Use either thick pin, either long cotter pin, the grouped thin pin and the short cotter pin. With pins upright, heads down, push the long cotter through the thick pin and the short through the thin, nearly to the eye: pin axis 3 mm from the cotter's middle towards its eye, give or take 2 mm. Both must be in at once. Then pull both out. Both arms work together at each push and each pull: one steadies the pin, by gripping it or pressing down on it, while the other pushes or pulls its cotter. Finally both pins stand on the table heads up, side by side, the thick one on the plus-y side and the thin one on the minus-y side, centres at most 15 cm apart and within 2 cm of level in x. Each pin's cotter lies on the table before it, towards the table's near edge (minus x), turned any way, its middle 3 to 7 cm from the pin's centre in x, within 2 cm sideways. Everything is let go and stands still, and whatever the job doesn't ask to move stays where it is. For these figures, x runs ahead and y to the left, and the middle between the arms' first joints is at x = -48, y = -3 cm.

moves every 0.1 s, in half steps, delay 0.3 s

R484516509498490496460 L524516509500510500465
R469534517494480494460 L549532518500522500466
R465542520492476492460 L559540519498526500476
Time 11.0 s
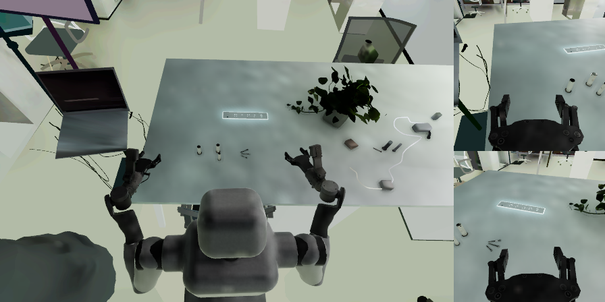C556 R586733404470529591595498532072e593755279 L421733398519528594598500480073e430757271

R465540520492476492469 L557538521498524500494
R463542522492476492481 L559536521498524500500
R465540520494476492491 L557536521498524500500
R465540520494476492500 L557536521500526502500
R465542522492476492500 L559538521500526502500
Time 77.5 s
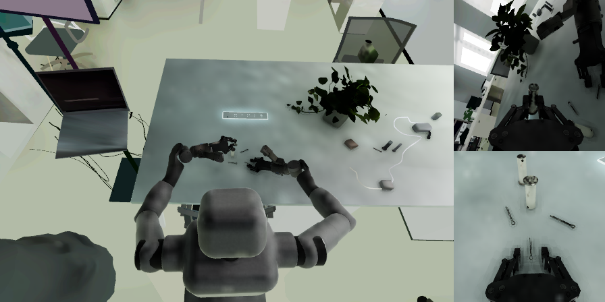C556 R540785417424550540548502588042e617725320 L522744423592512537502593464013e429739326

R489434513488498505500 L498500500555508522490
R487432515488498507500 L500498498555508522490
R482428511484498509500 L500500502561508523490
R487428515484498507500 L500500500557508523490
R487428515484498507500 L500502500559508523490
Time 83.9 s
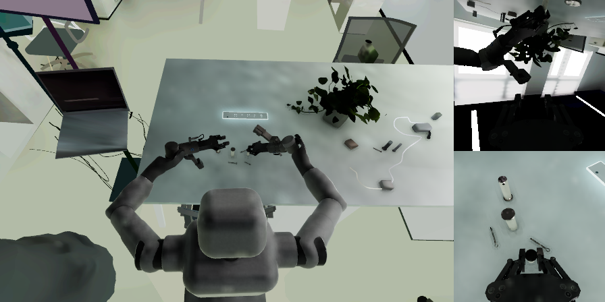C556 R538772432433565535547501588018e609719334 L509734418592512536462521590038e408724324

R498510500 L490494494
R498512500 L490494494
R500512500 L488494497
R500510498 L494498496
R500506500
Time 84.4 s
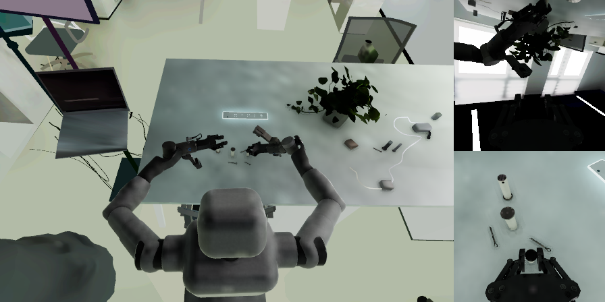C556 R538774432432564535547501588018e608720334 L506732417592512536462521590038e406723323

hold
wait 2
R498502500502500500527
R498502500502500500527
R498502498500500500522
R500500500500500498506
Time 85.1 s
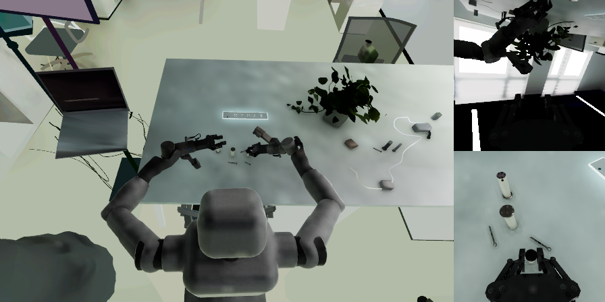C556 R538775432432564536547501588021e608720334 L505731416593512536462521590038e405723322

hold
hold
hold
R514474491
R529450485
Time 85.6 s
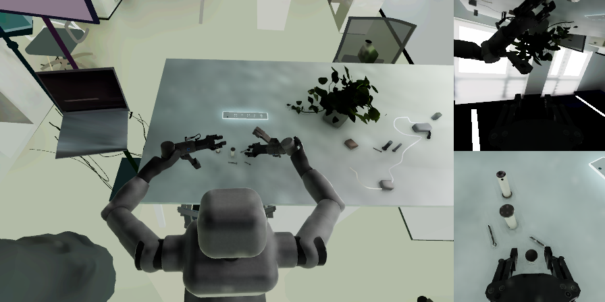C556 R538775432433565536547500588043e609720334 L505731416593512536462521590038e405723322

R541424482
R539414480
R539404480
R541398480
R526434489
R508476498e506502494
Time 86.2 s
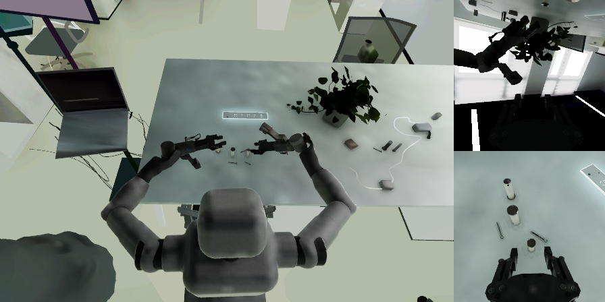C556 R545761428433565535547501588043e616715330 L505731416593512536462521590038e405723322

Re498510498
hold
hold
hold
hold
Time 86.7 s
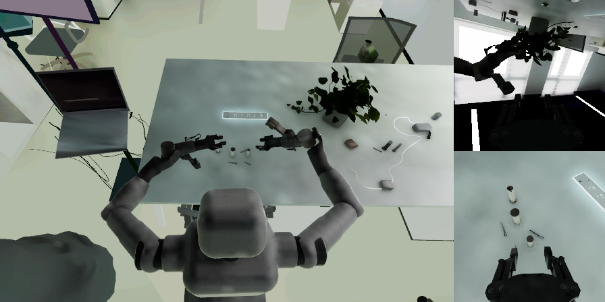C556 R550750426433565536547500588043e620712327 L505731416593512536462521590038e405723322

hold
hold
hold
hold
hold
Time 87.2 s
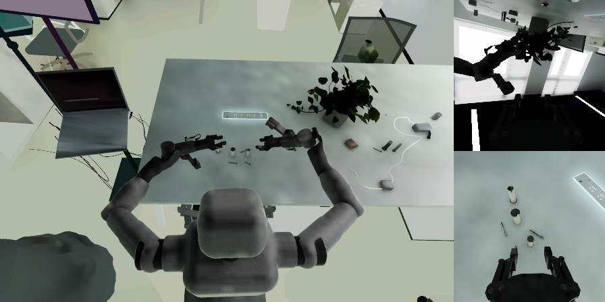C556 R549750426433565536547500588043e620712327 L505731416593512536462521590038e405723322

hold
hold
hold
hold
hold
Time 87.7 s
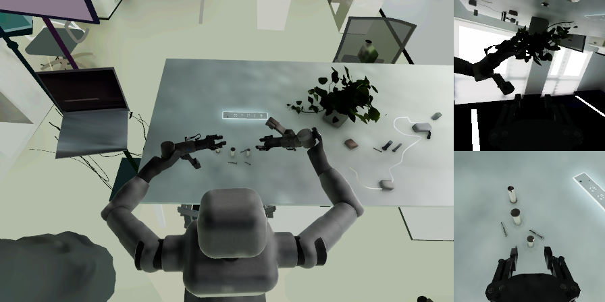C556 R549750426433565536547500588043e620712327 L505731416593512536462521590038e405723322

done
